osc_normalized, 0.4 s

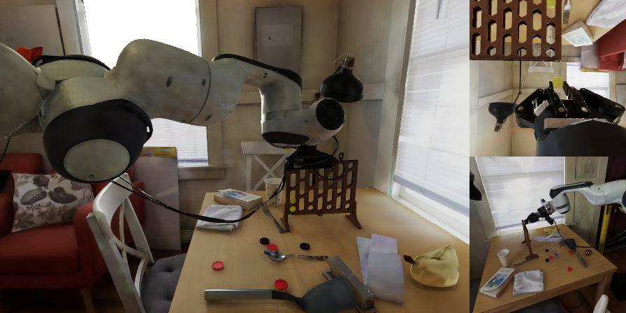R 912 -76 308, 65 68 -36, -73 69 -2, 31. Camera 187 -515 458, 70 68 -22, 69 -72 -3

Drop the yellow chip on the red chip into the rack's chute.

[0.004, 0.000, -0.054, -0.004, 0.002, -0.001, 0.54]
